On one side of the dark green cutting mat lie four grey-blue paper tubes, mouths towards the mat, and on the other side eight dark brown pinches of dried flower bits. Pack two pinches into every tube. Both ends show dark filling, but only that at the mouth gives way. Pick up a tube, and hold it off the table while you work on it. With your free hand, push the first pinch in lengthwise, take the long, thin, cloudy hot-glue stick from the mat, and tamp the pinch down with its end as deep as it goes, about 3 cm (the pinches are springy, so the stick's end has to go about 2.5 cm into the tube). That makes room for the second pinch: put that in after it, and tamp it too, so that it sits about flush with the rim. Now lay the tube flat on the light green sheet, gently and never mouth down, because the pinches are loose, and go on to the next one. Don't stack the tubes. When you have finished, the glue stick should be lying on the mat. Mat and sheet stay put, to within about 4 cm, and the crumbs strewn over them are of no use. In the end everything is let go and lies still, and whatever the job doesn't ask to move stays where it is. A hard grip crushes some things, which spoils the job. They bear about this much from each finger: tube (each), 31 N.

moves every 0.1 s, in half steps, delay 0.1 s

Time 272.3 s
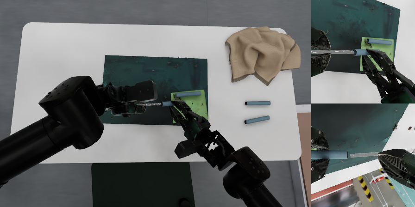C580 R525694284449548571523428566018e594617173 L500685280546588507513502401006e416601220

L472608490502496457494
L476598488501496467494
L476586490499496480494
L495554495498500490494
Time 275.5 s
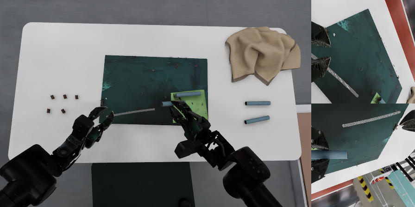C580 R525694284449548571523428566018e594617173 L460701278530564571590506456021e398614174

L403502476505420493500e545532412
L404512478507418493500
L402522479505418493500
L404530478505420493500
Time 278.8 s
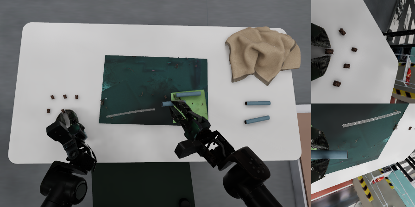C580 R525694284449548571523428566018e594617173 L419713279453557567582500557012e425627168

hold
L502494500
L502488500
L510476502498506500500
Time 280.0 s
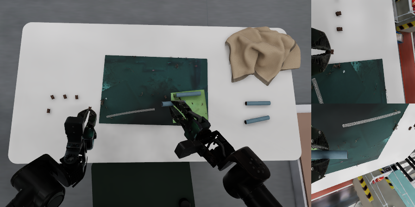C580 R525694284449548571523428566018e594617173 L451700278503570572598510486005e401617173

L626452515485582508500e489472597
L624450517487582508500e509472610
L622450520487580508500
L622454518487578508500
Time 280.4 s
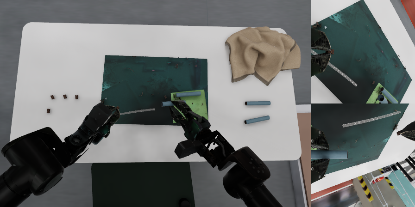C580 R525694284449548571523428566018e594617173 L481692278541580543565507425005e401609196

L620456520487578508500
L606466518489568508500
L592474520493556507500
L565492514497532507500
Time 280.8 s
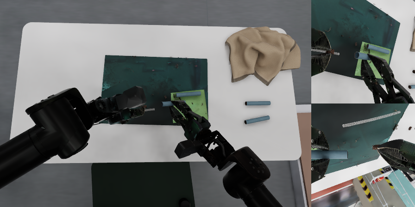C580 R525694284449548571523428566018e594617173 L504685279552585510520500402005e412601217

L547502515501514504500
L527510504498506502500
L519506503
L509502503
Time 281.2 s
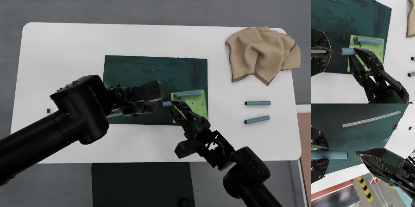C580 R525694284449548571523428566018e594617173 L510686281550586507515500401005e420599224

L506500501
hold
hold
hold
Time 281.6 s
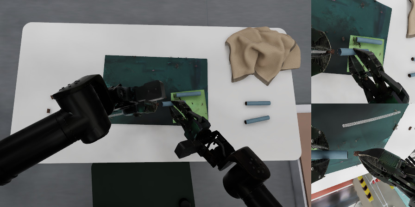C580 R525694284449548571523428566018e594617173 L510687281550586507515500401005e421599224

hold
hold
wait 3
L508502501
L514506500
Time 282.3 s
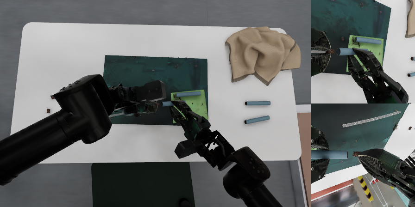C580 R525694284449548571523428566018e594617173 L511686281550586507514500401005e421599224

L520510499
L520512501
L518510501
L514508502
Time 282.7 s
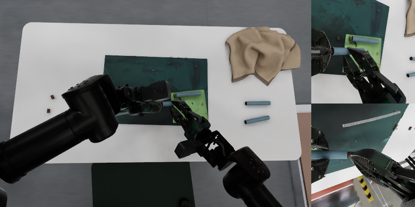C580 R525694284449548571523428566018e594617173 L515688281551586507514500401005e425599225

L506506501
L504504497
L502502498
hold
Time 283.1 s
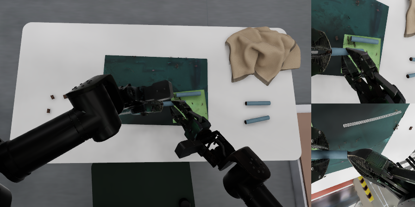C580 R525694284449548571523428566018e594617173 L516689281550586507514500401005e427600225

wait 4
L502500498500500500517
L500500498500500500517
L500498498500500500513
L500498500500500500506
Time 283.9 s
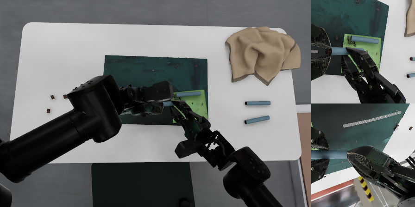C580 R525694284449548571523428566018e594617173 L516689281550586507514500401019e426600225

L494496503
L490496502
L476490500
L461486498
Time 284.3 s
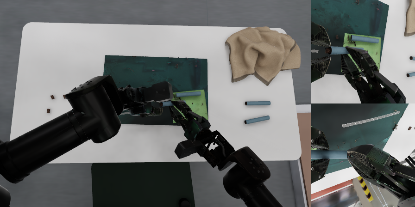C580 R525694284448548571523428566018e594617173 L515688280551586507514500401021e425600224

R504502501 L443498499501498496500
R504502501 L435510496501498494500
R504502501 L428544491500498488500
L436562494503500479500
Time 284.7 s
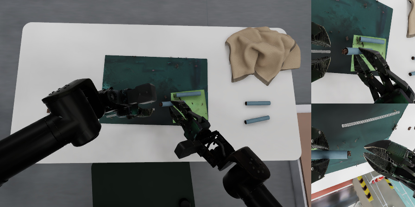C580 R525694284449548571523428566018e594617173 L505689280557582508513501401021e415601219

L432582490501498480500
L438582491499496480500
L455562495500496486500
L465544497499496492500
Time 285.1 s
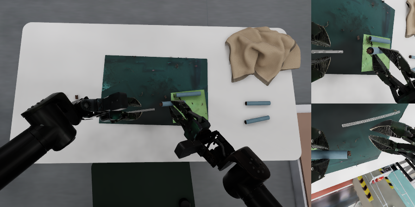C580 R525694284449548571523428566018e594617173 L495702278568573510513501401021e412606213

L488518500
L492508501
hold
hold
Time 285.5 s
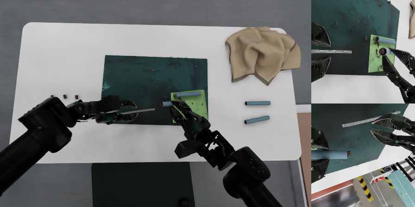C580 R525694284449548571523428566018e594617173 L493706278570571510514500401021e414608211

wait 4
L502510502
L504518501500502500500
L506528499500504500500
L506534499
L506528497
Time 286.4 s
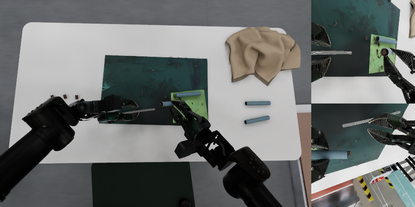C580 R525694284449548571523428566018e594617173 L494709279571570509513500401021e418609212

L504518497
L500510498
L499506496
L497504496
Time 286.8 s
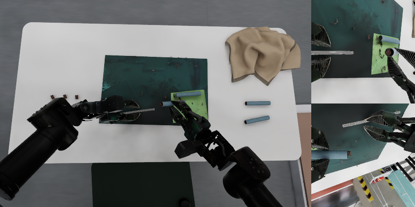C580 R525694284449548571523428566018e594617173 L495712279570571509513500401021e422610213

hold
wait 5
L500500500500502502478
L500500500500502502478
L500500500500500500486
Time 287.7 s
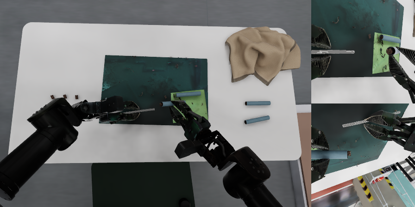C580 R525694284449548571523428566018e594617173 L495712279570571509512500401006e422610213

L502500500500500500494
L500500500500500500494
L500500500500500500494
L500494500
L500488500
L496470503
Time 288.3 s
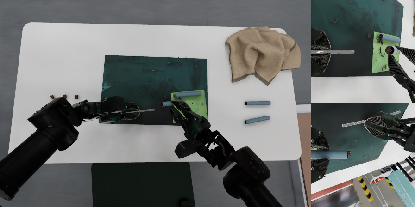C580 R525694284449548571523428566018e594617173 L495712278570571508512500401006e420610213

L495452505500500502494
L499426506500500514494
L503410506500500524494
L515392508499502531494
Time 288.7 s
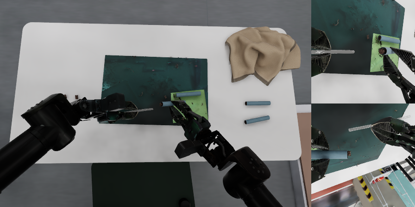C580 R525694284449548571523428566018e594617173 L493703278563577508514499401006e412605214

L513394508498500539494
L522402511499502535494
L530418510500504528494
L519452507501502518494
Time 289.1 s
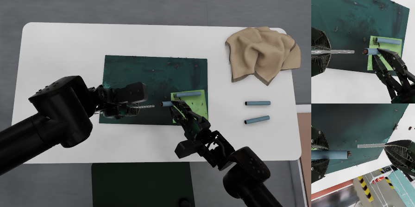C580 R525694284449548571523428566018e594617173 L495685278540591505515499401006e412595223

L519474507501502506494e523494515
L504494501e510504502
L505496503
hold
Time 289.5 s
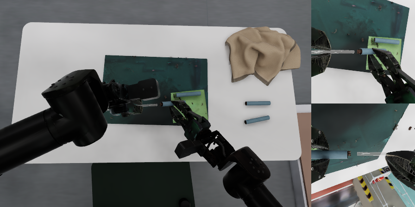C580 R525694284449548571523428566018e594617173 L497680279535594505514500401006e417593227

L501498504
L501496504
L501496504
L500498502
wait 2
L506504501
L512508500
L522512499
L526514500
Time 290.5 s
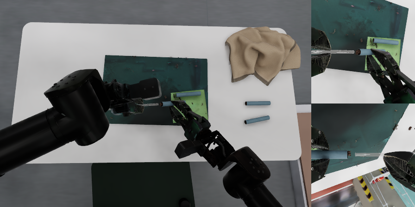C580 R525694284449548571523428566018e594617173 L499681279535593505514500401006e419594227

L526516500
L522516501
L518512499
L514508500
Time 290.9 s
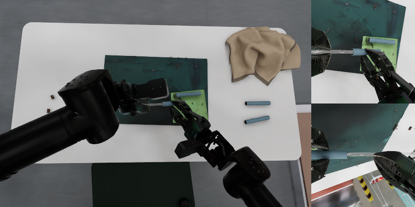C580 R525694284449548571523428566018e594617173 L504683280535593505514500401006e423595228

L506506499
L502504498
L502504498
L501504496
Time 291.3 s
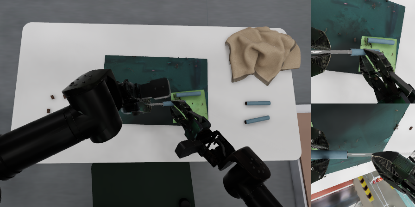C580 R526694284449548571523428566018e594617173 L505684280535593505514500401006e424595228

L501504496
L501502496
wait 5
L490494498
L477488495
L465484495
R504504501 L459484498
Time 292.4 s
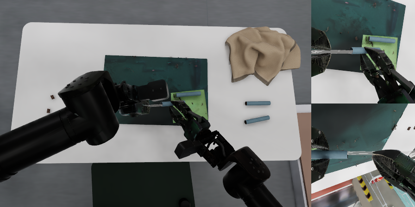C580 R525693284448548571523428566018e594617173 L503683279535593505513500401006e422595227

R512506502493502493500 L468494503500498498494
R519508503486500490500 L479502505501498494494
R528508508475496482500 L482538503503498479494
R542516512464494473500 L480570503505498467494
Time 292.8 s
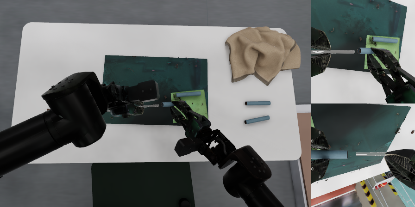C580 R528697283452561563517436575018e595617176 L500683279544590506512501401006e415597223

R543506520459494472500 L465600497502494463494
R545508519457494468500 L471604498504494459494
R542506522459494470500 L471594498501496469494
R542508524459494470500 L473584496499496482494
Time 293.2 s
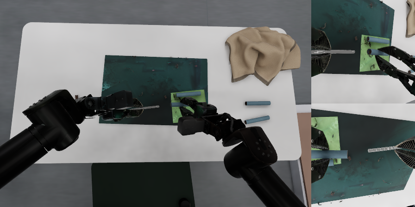C580 R537701284465585539503459591018e596615186 L497699278565575509513501401006e411605213

R540512522464494473500 L490554503500496490494
R530512524470494478500 L488544504
R521520515481498485500 L493526507
R508524513493500493500 L495518505
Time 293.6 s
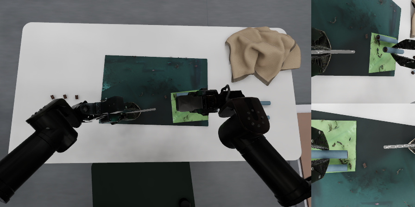C580 R544704287481597514494485599018e591614203 L496710278570570510514500401006e419611211

R504532499 L493510505
R504532499 L493504505
R502524498 L493500505
R500516498 L493500505
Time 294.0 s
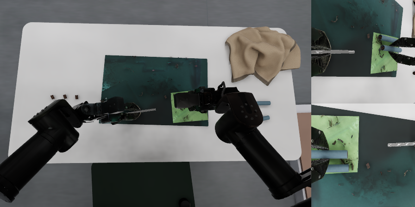C580 R545709288482597512493486599018e588615206 L496712278570570510514500401006e421611211

R500508498 L493500505
L493500505
L495500505
L494500503
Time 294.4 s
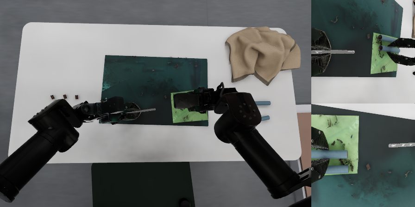C580 R545711287482598512493486599018e587615206 L495712278570571510514500401006e421611211

L496500503
hold
hold
hold
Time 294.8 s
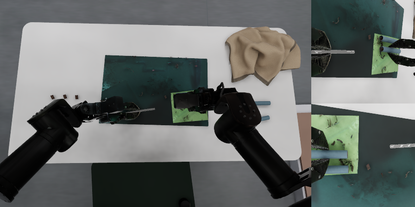C580 R545711287482598512493486599018e587615206 L495712278570571510515500401006e421611212

hold
R500500500500500500514 L500500500500500500516
L500498500500500500516
L500498500500500500513
R500500500500500500495 L500498500500500500506
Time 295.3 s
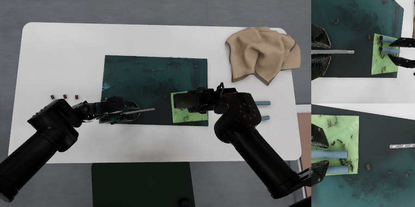C580 R545711287482598512493486599028e587615206 L495712278570571510515500401018e420611211

R502492500500500500492 L498494500
R502486498500500500493 L500486500
R505470495 L488472502502490500500
R509458495 L476460504502482498500
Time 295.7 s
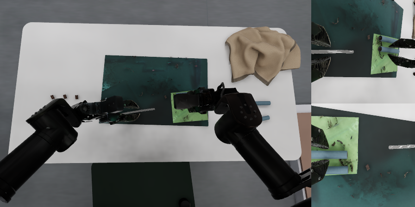C580 R545708286481598512493487599022e589614205 L494709279569571513518501402021e415610209

R539462490500498498500 L443468501503460495500
R566470484497498496500 L420476504507440495500
R604484478495498495500 L400486493505428493500
R622490475495496495500 L398484495505424491500
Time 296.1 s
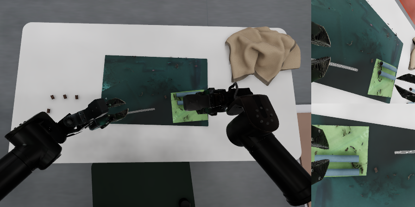C580 R553703284482598510491488599022e596611202 L480703283562568539550504414021e402609198

R634496473495496493500 L398492491505424491500
R629496472495496493500 L400496493505426493500e486516411
R631498472495498493500 L401508491503426493500
R635500473495498493500 L398516497505424491500
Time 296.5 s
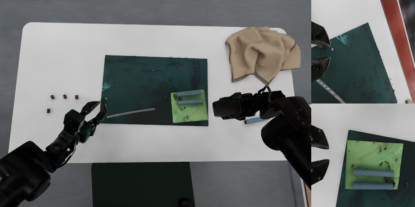C580 R578702278485599506487492599022e608602198 L457701285532563571589505456021e395611181

R635504471495498493500 L406526496507426491500
R635506471495498493500 L404534495505428493500
R627506472493498493500 L432528494501448494500
R620506476495498493500 L459518496501468496500
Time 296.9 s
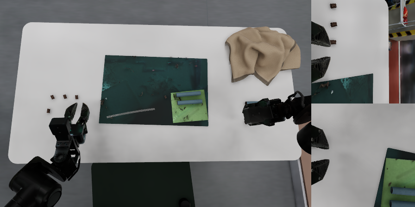C580 R604703271489599501483497599022e614595196 L436705286494558581600502506021e403618171

R585504487 L482508499502486498500e523514488
R559502489497500496500 L499506496
R526500498
R510498502
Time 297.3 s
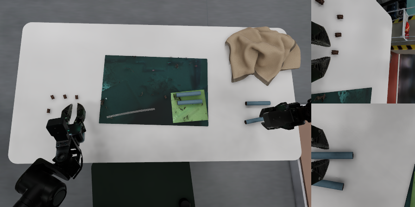C580 R620704268492600499482500598022e615593198 L432706286486557581599501517021e407620170

L504500499
L504500499
L504500499
hold
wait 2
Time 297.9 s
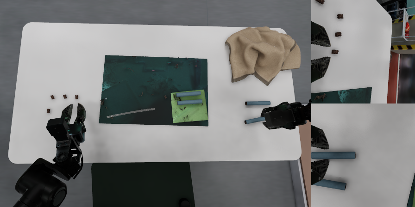C580 R620704268492600499482500598022e615593198 L432706286486557581599500516021e407621170

hold
R494512501500500500508 L498508510
R488526502500500500508 L495514523
R482536501500500502507 L493520533
R484538500 L491524536502502500500
R490530502 L492520526
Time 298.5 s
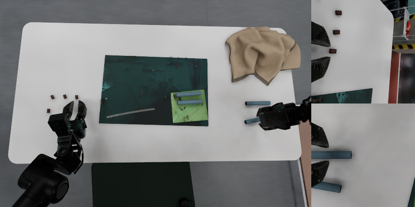C580 R618710268491600498482500598029e612596200 L432711291488557581599499515021e410622174

R492520501 L492516511
R496508503 L499508504
hold
hold
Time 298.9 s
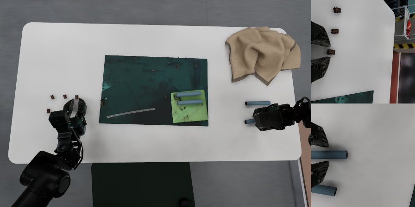C580 R616713268491600498482500598029e610598202 L431713292488558581599500515021e412623176

hold
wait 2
R500500500500500500481 L502500502500500500484
R500500500500500498481 L502500502500500500484
R500500500500500498486 L502500502500500500489
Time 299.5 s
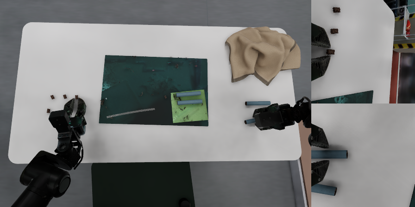C580 R617713268492600499482500598018e610598202 L431713293488557581599500515007e413623176

R500500498500498500494
R502494498498500500494 L500494500
R504488499500500500494 L500488500
R496474503502500500504 L504476497498504502500
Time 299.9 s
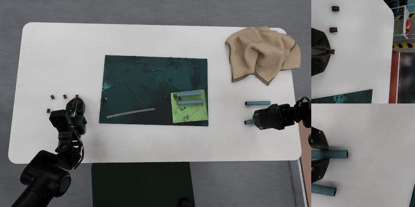C580 R616712268491600498482500598018e610598201 L432712293488557581599500515005e412622176

R492464503 L509468495496510503500
R470456505 L545460493493530505500
R453450507 L577458488489546508500
R425454512505500503500 L607452488487562510500
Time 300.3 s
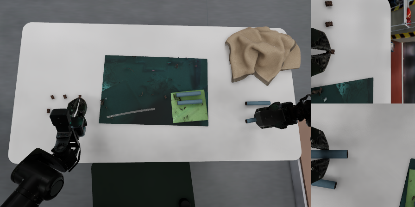C580 R611703269492600499483500598018e614594196 L441705290502562578600504495005e404618177

R411460514509502507500 L623450485484572513500
R395474514518502513500 L623448487484574515500
R389484517527504518500 L618446494488572512500
R384492510532508521500 L620450492486574512500e509474586
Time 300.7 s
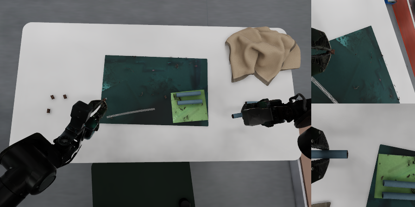C580 R594697273485598510486488598018e616594191 L464698286531572562586507449005e398611187

R380496510534508523500 L620450492486574514500e530472601
R377498505530508524500 L631444494488574512500
R382498508530508522500 L626448493486574514500
R379494513534510523500 L607462498488562514500
